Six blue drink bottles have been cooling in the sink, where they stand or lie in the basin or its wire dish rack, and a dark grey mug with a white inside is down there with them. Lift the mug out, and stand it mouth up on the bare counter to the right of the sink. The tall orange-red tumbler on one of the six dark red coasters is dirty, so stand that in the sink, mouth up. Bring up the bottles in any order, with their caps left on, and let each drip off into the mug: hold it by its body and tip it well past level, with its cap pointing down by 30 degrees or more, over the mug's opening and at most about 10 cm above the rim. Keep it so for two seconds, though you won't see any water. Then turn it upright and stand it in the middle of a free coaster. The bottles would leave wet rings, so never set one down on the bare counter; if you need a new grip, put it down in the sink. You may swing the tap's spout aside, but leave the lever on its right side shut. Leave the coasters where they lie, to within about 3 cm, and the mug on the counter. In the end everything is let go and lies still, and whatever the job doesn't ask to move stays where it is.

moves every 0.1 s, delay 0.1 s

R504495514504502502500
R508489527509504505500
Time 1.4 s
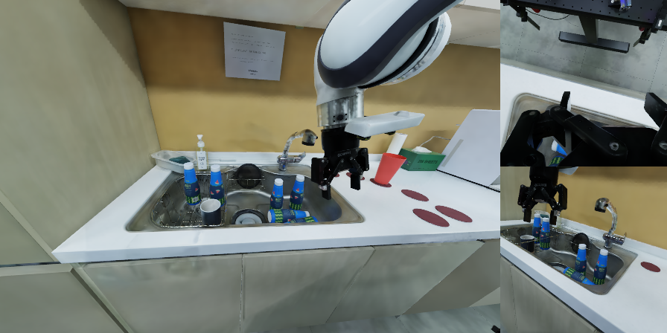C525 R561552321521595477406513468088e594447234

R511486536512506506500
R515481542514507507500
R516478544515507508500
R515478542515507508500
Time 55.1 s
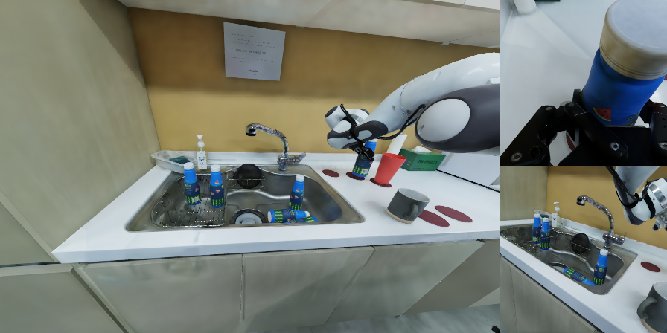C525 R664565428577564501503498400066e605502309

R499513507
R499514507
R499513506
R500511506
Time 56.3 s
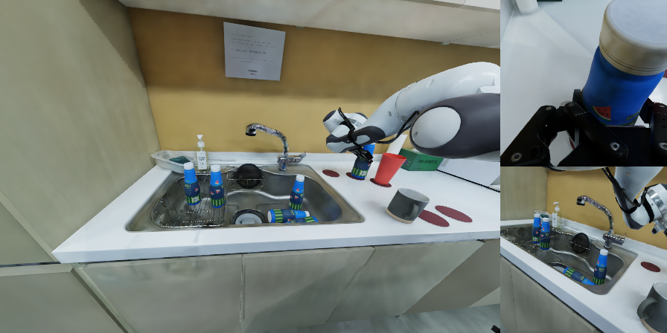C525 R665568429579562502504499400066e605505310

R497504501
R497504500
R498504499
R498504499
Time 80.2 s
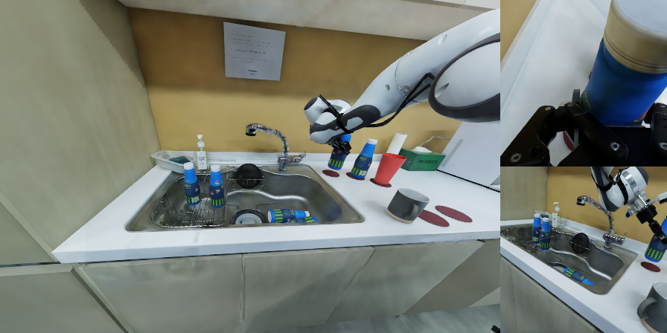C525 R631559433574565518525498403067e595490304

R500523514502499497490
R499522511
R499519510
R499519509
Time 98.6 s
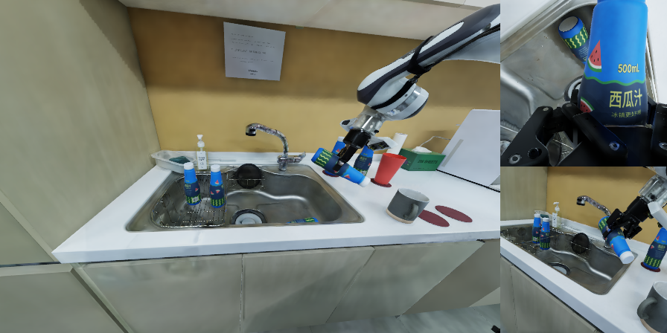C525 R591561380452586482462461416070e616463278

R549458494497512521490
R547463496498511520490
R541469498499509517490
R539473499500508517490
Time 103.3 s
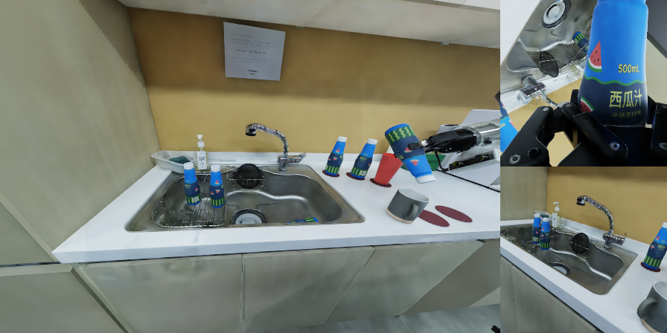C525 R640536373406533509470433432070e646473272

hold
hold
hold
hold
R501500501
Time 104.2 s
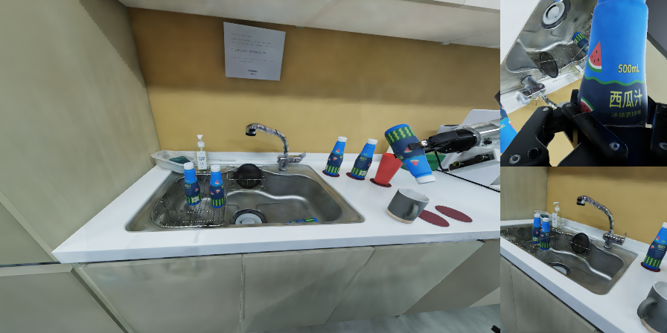C525 R640536372406533509470433432070e646473271

hold
hold
hold
hold
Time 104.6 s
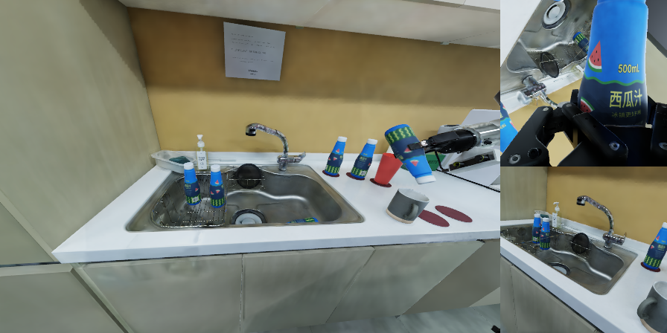C525 R640536372406533510469433432070e646473271

hold
hold
hold
hold
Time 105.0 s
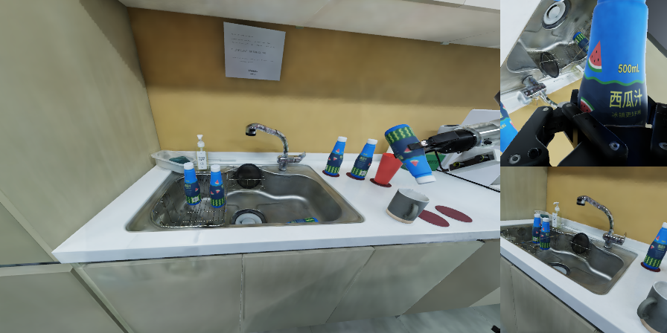C525 R640536372406533510469433432070e646473271

hold
hold
hold
hold
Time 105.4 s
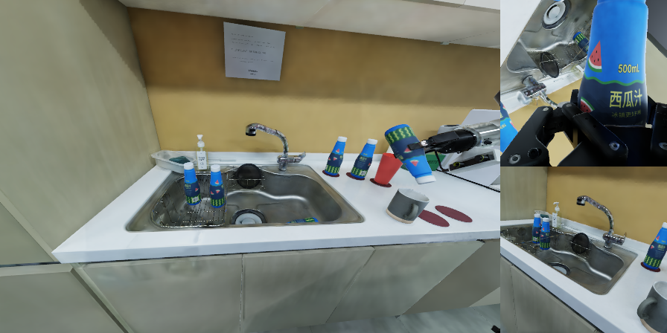C525 R640536372406533510469433432070e646473271

hold
hold
hold
R505500499496502504490
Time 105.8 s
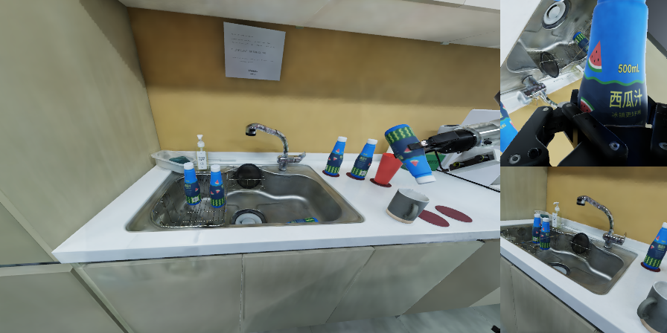C525 R640536372406533510469433432070e646473271

R510501498492505507490
R516501496486508511490
R522501495481510515490
R524501493479510518490
R525501493478510519490
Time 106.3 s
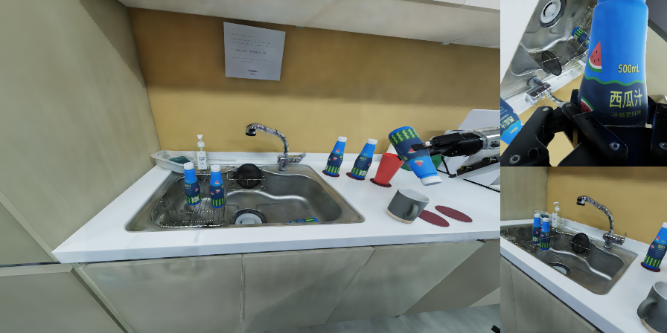C525 R644537371405528514469424442070e648474270

R525500494478510520490
R525499495478510520490
R524499496478509520490
R524499495477509520490
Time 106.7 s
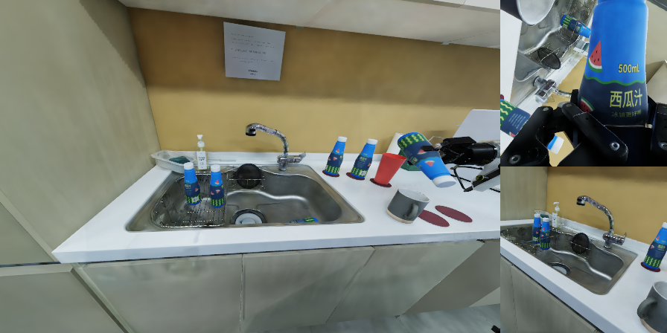C525 R652538369404514523478409464070e653478269

R524499495478508520490
R524500495478508520490
R524500495478508520490
R524500495478508520490
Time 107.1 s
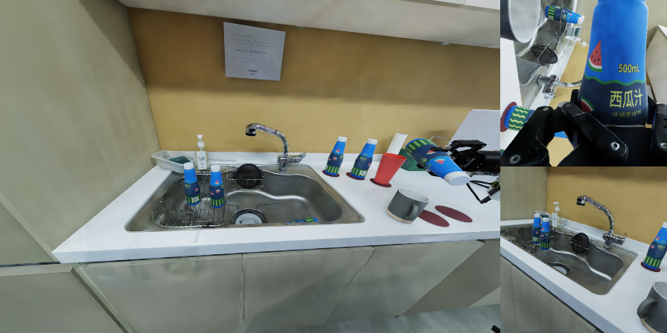C525 R659539368405504531491402485070e657481267

R523500495478508520490
R523500495479508520490
R524501495478508521490
R525502495478508521490
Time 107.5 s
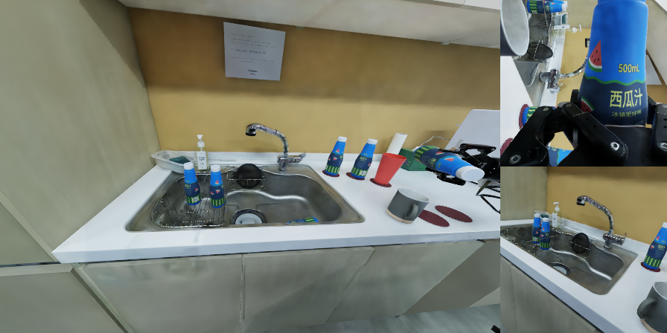C525 R666540366409496541506400504070e659482265

R526503496478508522490
R526504497478508522490
R526505498478508522490
R526506499478508521490
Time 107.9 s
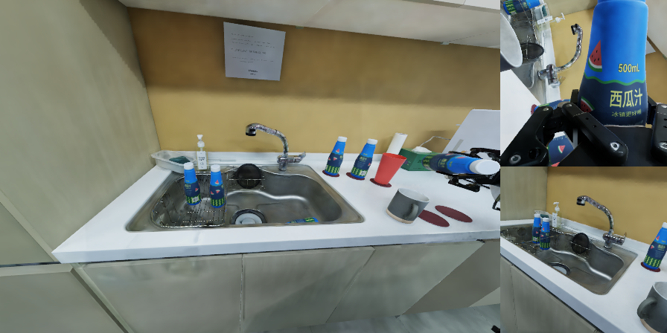C525 R673541365414490550523405520070e661483263

R526507500478508521490
R526508501478508521490
R527509501478508521490
R527509501478509521490
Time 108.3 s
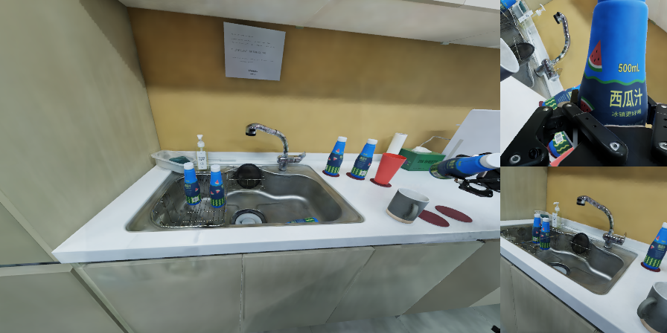C525 R681543364421486560542416534070e662483261

R527509501478509522490
R526509500479508522490
R525509500479508522490
R525510500479508522490
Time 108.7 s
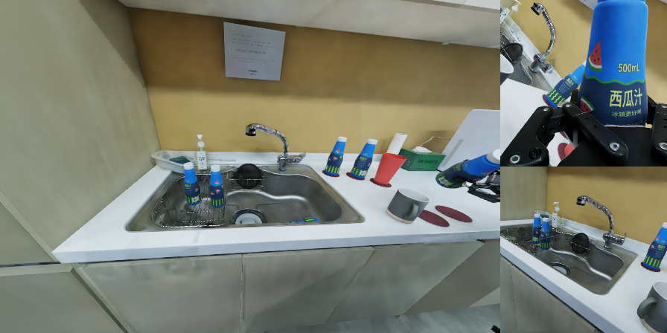C525 R689547364431485571559433544070e663483259

R525510501478508522490
R525510501478508522490
R524509501478508522490
R523508501479509523490
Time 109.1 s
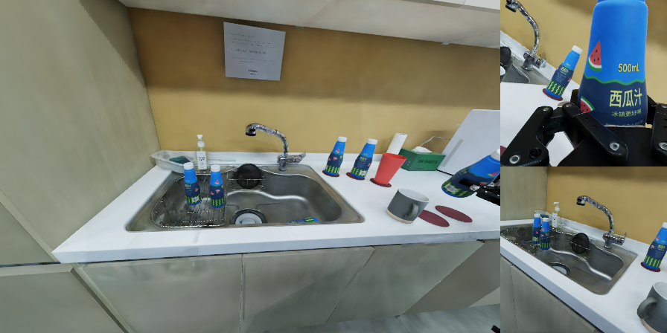C525 R698551364440488579574454549070e663483258

R522509502479509523490
R520510502480509523490
R517518502482508521490
R513523502484506518490
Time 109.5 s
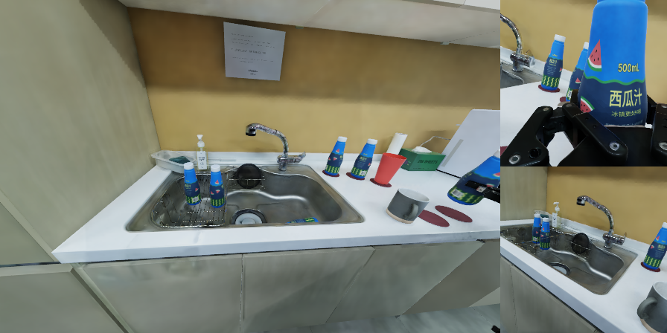C525 R705555364451493587585478547070e662481257

R509525502487505516490
R507523504489504514490
R505518505492502511490
R503517507495501508490
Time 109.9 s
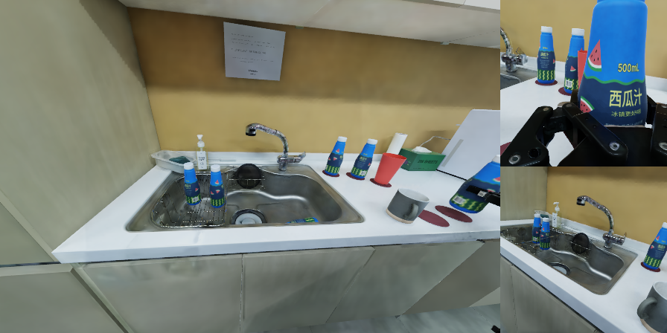C525 R708562362457498590590493543070e662481257

R502515507497500507490
R501515507498499506490
R501512507498499505490
R502511507498499505490
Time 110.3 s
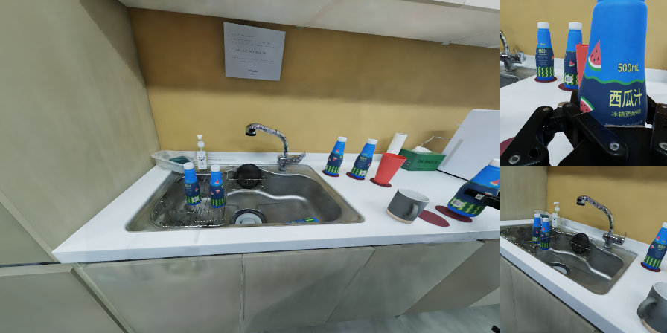C525 R708566362458499591591497542070e663482258

R502511508498499504490
R502509508499499504490
R502510508499499504490
R503511508499499503490
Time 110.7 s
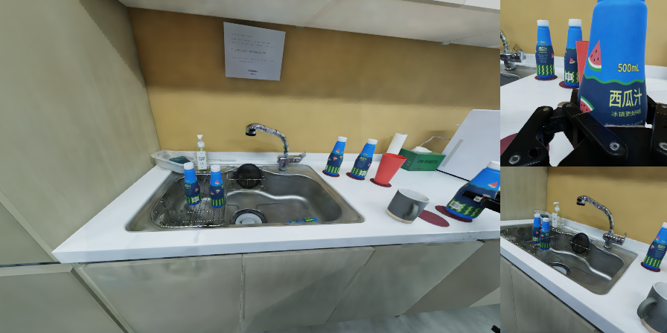C525 R708567362458499591591498542070e663483258

R503509508499499503490
R503507508499499503490
R503505509500498503490
R503504509
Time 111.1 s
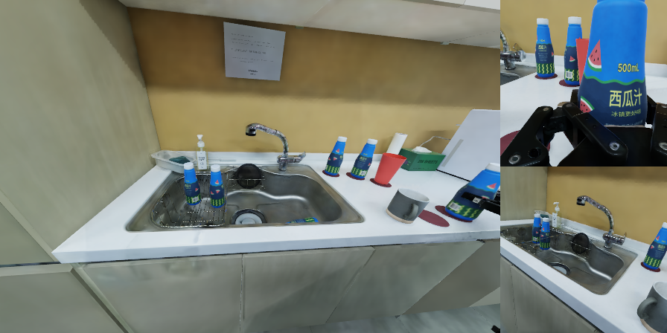C525 R708569362458500591591499542070e663484258

R503504509
R503504508500498503490
R502503507500499503490
R502503505
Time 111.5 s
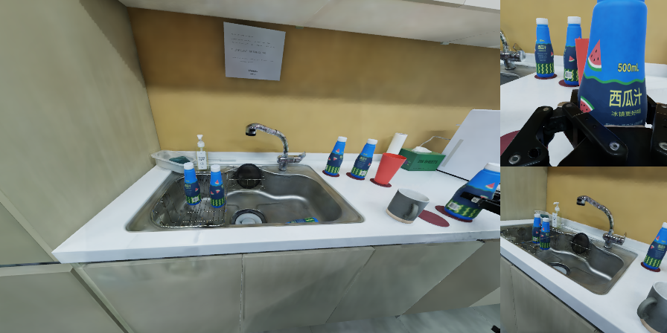C525 R709569363458499591591499542070e664485259

R501503503
R500503502
R500503502
R499503502
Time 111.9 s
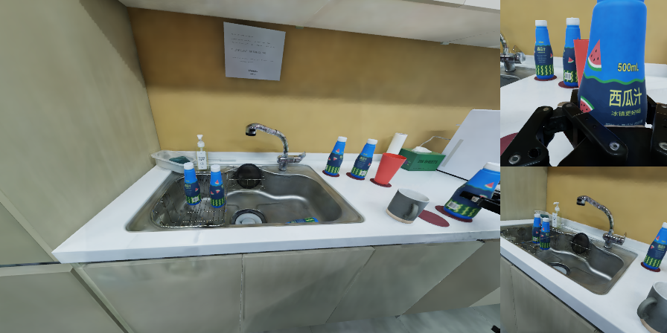C525 R709569364457498590591501543070e664486259

R499503501
R499504501
R499504501
R499504501
R499504501499500499518
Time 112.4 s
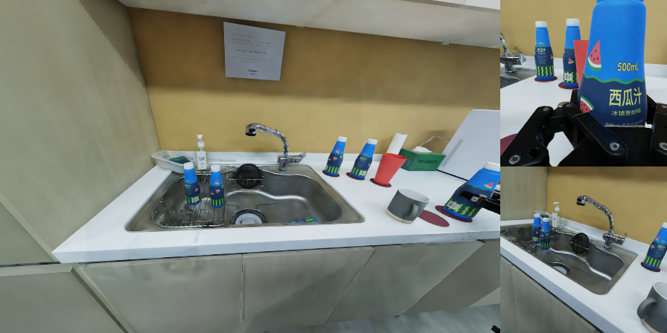C525 R709569364457498590590501543070e664486260

R499504500499500499518
R499504500499500499518
R500502500499500499511
R508496486498499498500
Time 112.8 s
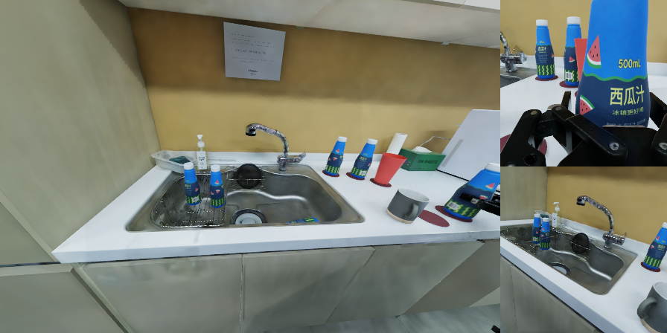C525 R708571365457498590590502543087e665487260

R515490472497499496500
R518487464496498496500
R519471457493494492460
R518456454489491489460
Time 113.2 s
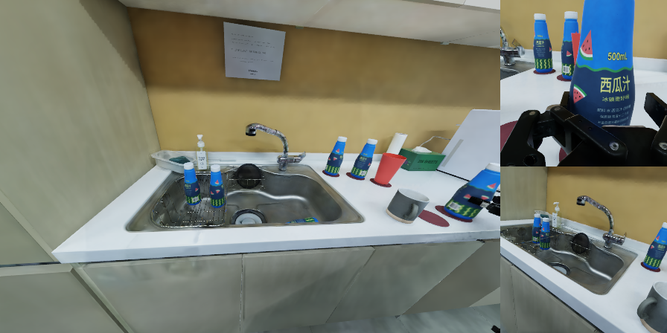C525 R714571360457503590590499543086e665486259

R515446461486489486461
R510441469485489486471
R502442479485489486481
R497447485486490486491
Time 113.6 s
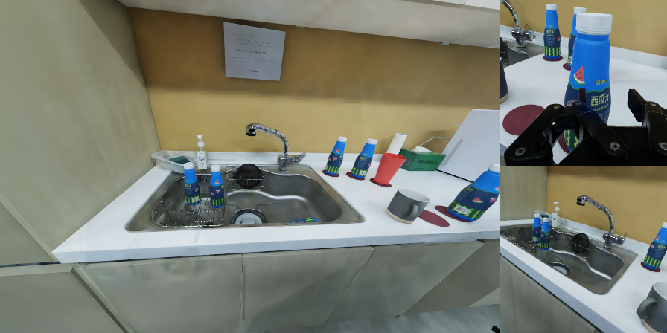C525 R721558350451519585586492551049e661479256

R492451491486490486500
R490454493486490486500
R488456498485490486500
R486456501485489485500
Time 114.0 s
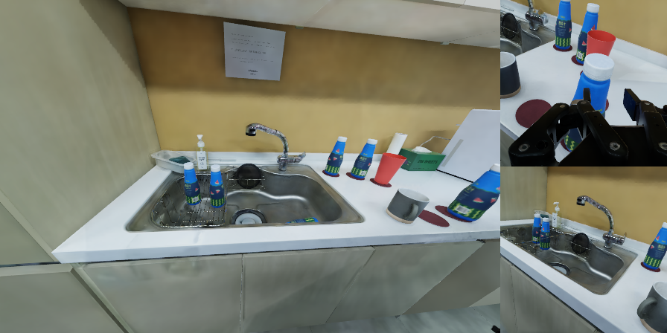C525 R721544349447537577579487560044e654472256

R483461508484489483500
R480465512484489482500
R477473518484489482500
R476479522485490482500
